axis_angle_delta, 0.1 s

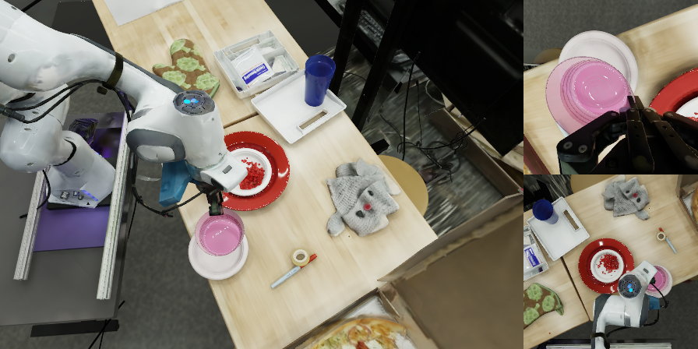R 414 -206 97, 1 -23 -97, -4 97 -23, 4. Camera 504 -529 915, 3 45 -89, 100 -7 -1

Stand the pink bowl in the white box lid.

position: 1.9 4.3 0.3; rotation: -0.20 -0.22 0.96 1.9; gripper: 0.0
